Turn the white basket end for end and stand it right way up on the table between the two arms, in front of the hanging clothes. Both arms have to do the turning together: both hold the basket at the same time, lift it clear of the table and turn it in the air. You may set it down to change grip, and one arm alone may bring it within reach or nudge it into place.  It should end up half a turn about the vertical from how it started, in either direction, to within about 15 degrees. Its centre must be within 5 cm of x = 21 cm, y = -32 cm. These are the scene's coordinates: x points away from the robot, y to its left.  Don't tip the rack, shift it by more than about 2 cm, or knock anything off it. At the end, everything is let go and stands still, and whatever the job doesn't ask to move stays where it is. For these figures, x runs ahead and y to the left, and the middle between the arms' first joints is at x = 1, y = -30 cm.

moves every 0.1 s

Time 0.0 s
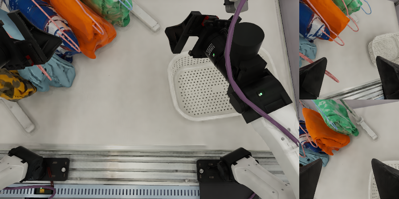C572 R523634340459526587585545526091 L444622326534544583589457486090

R503502499499501500466 L504501501501503502466
R505504498497502501466 L507502502502505503466
R510507496494504502476 L514504504503511507476
R515510494492506503500 L519504506505515510500
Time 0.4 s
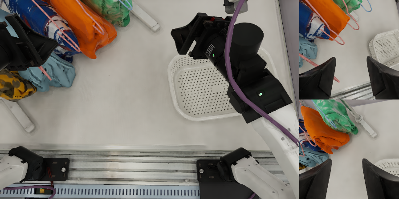C572 R523636340460529587585546524057 L445624326536546581590460483057

R521512492490508504500 L525504508508520513500
R523513490489510505500 L529503509510523514500
R524514488489510505500 L531504510512524515500
R524516488488511505500 L532504510513525515500
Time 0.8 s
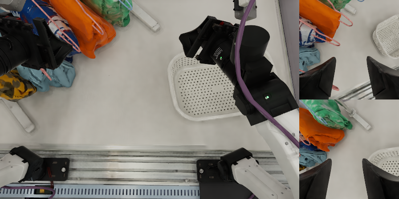C572 R529640337466536587585551513057 L453628327545549574589474463057

R525517488488511505500 L531504509514525514500
R525518488487512505500 L530502509514525514500
R525518488488512504500 L530504509514525514500
R524518487488512504500 L531506509514526515500
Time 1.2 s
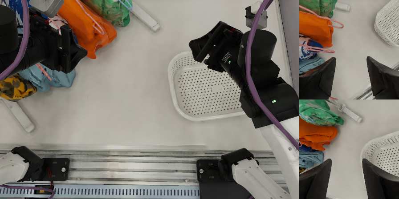C572 R536645334473545585584554498057 L461632329554551567581490442057

R525518487488512504500 L531507508514526515500
R526518488488513504500 L530508508514526515500
R525519488488513504500 L530509507513526514500
R524519487488513504500 L530509507513526514500
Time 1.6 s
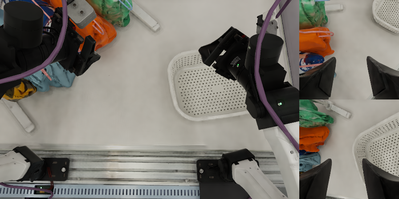C572 R543650331482553583581556482057 L469638330560556557565507424057

R523519486488513504500 L530509507514526513500
R524518486489513503500 L530508507514526513500
R524518486489513503500 L529507507514527512500
R524519486489513503500 L530507507514527512500
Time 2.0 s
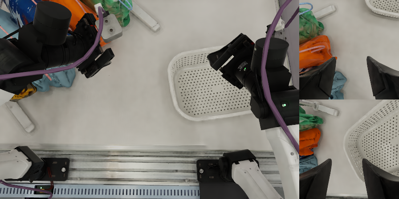C572 R550655328489561578577555467057 L477646331563563546543521412057

R524519486488514503500 L530506507514527511500
R523519485488514503500 L531504506515527511500
R523519485488513503500 L530503506515527510500
R523520485488514503500 L530503506514527510500
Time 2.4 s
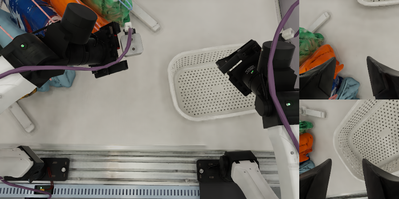C572 R556660325497569572570553452057 L484653331563569536517533407057

R523520485488514503500 L529505507513527510500
R521520485488513503500 L529507506513528511500
R521521485488513503500 L528511503512528512500
R522521485487514503500 L527512501511528512500
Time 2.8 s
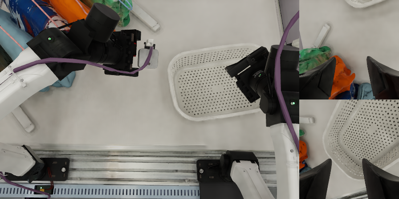C572 R563664321505576565562549439057 L492658333562574527489542410057

R521522485487514503500 L526513501510528512500
R521522485487513503500 L525514502510528512500
R521521484487513503500 L525515502510528512500
R521521484486514504500 L525516500509528513500
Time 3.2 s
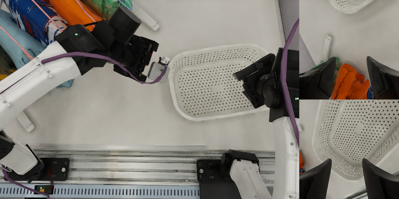C572 R569669318510581557554544428057 L498665334557579520465546418057

R520521484486513504500 L525516500509528513500
R519521483486513504500 L524516500509527513500
R519520483487513504500 L521518501509527513500
R518520482487513504500 L519519502510526514500
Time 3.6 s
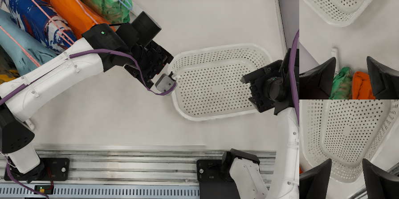C572 R576674315514588545542536417057 L507673335550586511438545436057

R519520482487513504500 L518519503510526515500
R519520482486513504500 L518519503510526515500
R518519482487513504500 L517518502510525515500
R515517483488511504500 L513516501509523514500
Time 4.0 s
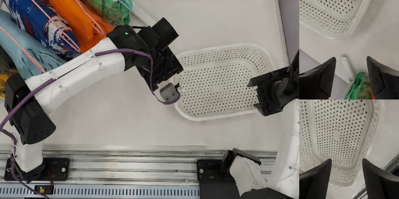C572 R581679312515593534531529409057 L514680335541591508419540457057

R513515484489510503500 L509512501507520512500
R511513485490508503500 L506509501506516510500
R509511486491507503500 L504506501505513509500
R508510486492506502500 L503505500504511508500
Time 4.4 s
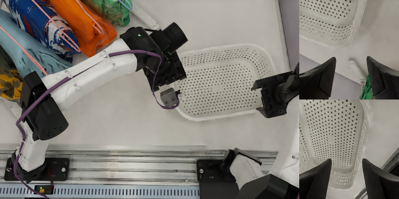C572 R585682310515595529524525406057 L517684336535593508411535470057

R506509487492506502500 L503504499504511507500
R505508488493504502500 L502503499503508506500
R505508487493504502500 L501504499503508506500
R506508487493505502500 L502504500503508506500
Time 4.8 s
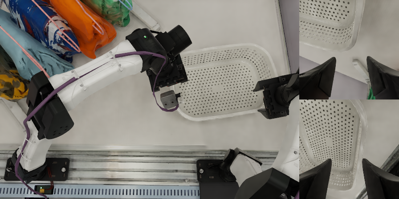C572 R587683309514596525520522405057 L519686336531595508408532479057

R504507487493504501500 L502503499502507505500
R502507489493503501500 L500502499501505504500
R501506489494502501500 L499499499500503503500
R501505489494502501500 L498497499500502502500
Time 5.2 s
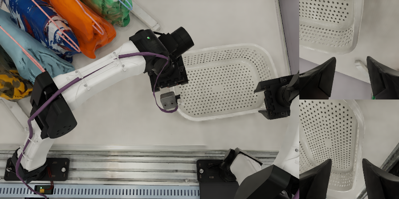C572 R587684308514596524518521404057 L520687336529595508406530483057

R501504489495502501500 L498497499
R500504490495502501500 L497499499
R500504491495502500500 L498499499
R500503494496501500500
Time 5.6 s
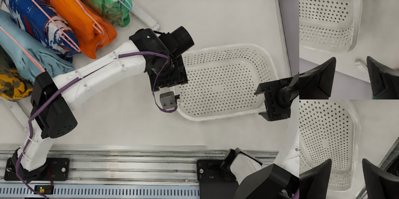C572 R587685306514597520517518403057 L519687336528596508406529484057

R500502496
hold
hold
hold
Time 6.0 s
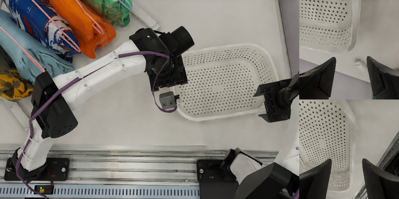C572 R587685305514597518517516403057 L519687336528596508405529485057

hold
hold
hold
hold
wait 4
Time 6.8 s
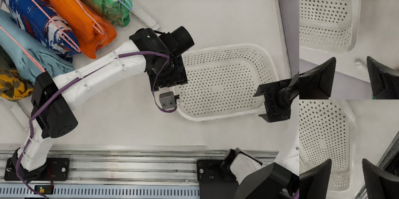C572 R587685305514597518516516403057 L519687336528596508405528485057

hold
hold
hold
hold
hold
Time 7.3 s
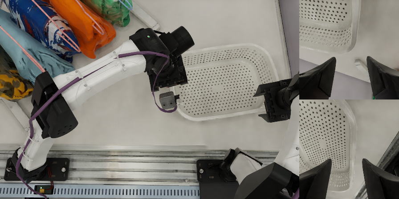C572 R587685305514597518516516403057 L519687336528596508405528485057

hold
hold
hold
hold
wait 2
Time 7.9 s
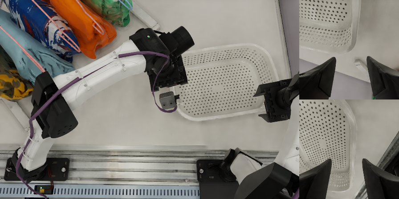C572 R587685305514597518516516403057 L519687336528596508405528485057

hold
hold
hold
hold
hold
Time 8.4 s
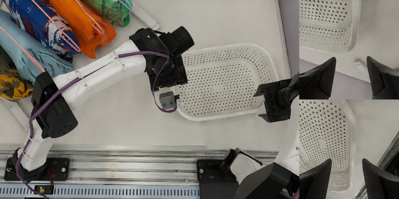C572 R587685305514597518516516403057 L519687336528596508405528485057

hold
hold
hold
hold
hold
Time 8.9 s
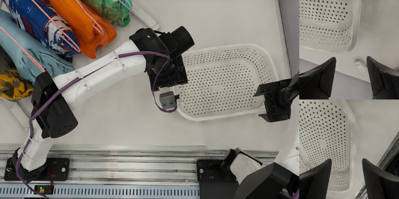C572 R587685306514597519516516403057 L519687336528596508405529485057

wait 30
R500512499 L499512498500501501500
R500524497500501501500 L497524496499502502500
R502536500 L500536497499502502500
R505539505 L505538499
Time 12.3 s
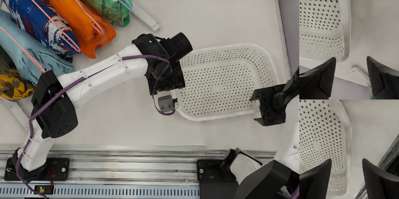C572 R586693304512598517516515402057 L518695335525597506405525484057

R509531510 L511528503
R510525512 L512525503
R509514510502501499460 L507517502501501499460
R507507507502501499460 L503509501501501500460
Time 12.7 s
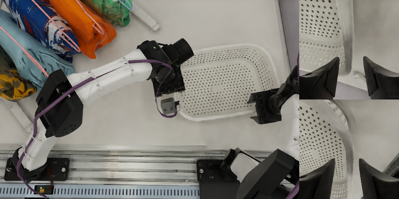C572 R587700306513597519516516403032 L521701336527596507405527486031

R505504504501501500460 L501504500500500500460
R504504501500501500482 L498504499500500501481
R503504499499501501488 L497503500499499501484
R503503499499502501488 L497503500499499501484
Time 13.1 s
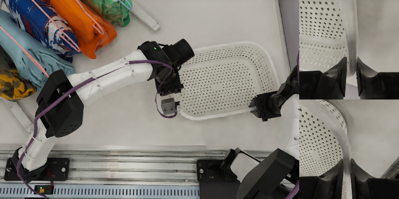C572 R588700307513597520518518403013 L521701336527596507405528488016

R502503499499502501488 L497503499499499501484
R502492499 L498492499
R502481499498503500490 L498481499
R502465499498503500490 L497465499
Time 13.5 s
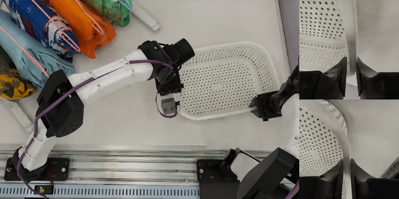C572 R588699307512597519518517403013 L521700336526596507405527487016

R502450499 L497450499
R502456500 L498457499
R501471498 L496472498
R498487492 L493488497498498501488
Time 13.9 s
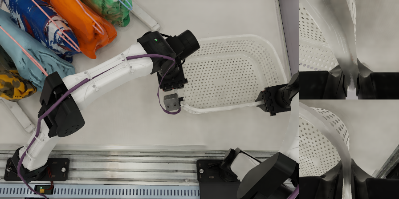C572 R589689308512597519515517403011 L523690335527596507405528488010

R498491494 L494493498499499501490
R501490498 L494492500499499501491
R502490499 L494492501500499501491
R503490501502499497490 L495492501
